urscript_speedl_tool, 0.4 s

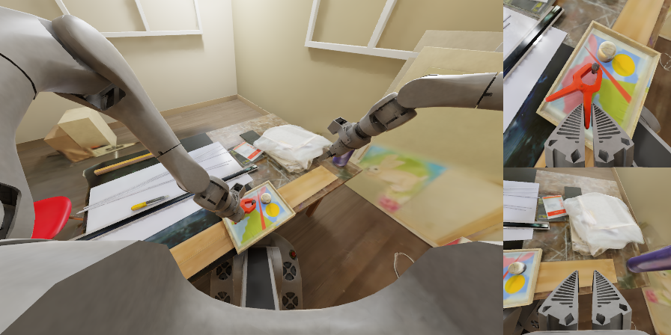R 355 477 537, -9 90 43, 88 -14 46, 35. L -58 655 320, 15 95 25, 87 -1 -49, 17. Base. Head 0 45. Camera 708, 0 71 70, 100 0 0

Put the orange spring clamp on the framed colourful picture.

speedl(in_tool([0.000, 0.000, 0.000, 0.00, 0.00, 0.00]), a=5) # right
rq_move(178) # right
speedl(in_tool([-0.014, -0.002, 0.018, -0.01, -0.01, -0.02]), a=5) # left
rq_move(255) # left
set_base([0.000, 0.000, 0.000])
set_head([0.00, 0.00])
